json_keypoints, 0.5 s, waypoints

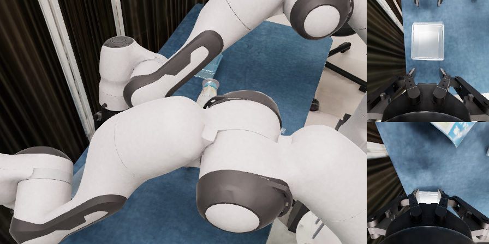R 667 110 72, 4 29 -96, -99 13 0, 55. L 695 327 73, -3 -29 -96, -99 13 0, 66. Camera 244 584 942, 25 -57 -78, -92 -40 0
{"right": {"points": [662.9, 75.7, 186.9, 704.4, 105.4, 72.0, 630.1, 115.3, 72.2]}, "left": {"points": [699.6, 361.1, 187.5, 652.8, 332.2, 72.4, 738.1, 321.1, 72.8]}}

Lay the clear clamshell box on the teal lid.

{"right": {"points": [665.8, 87.7, 152.3, 707.1, 117.5, 37.4, 633.0, 127.4, 37.6]}, "left": {"points": [701.0, 345.8, 153.7, 658.8, 316.5, 39.0, 733.0, 306.0, 38.8]}}
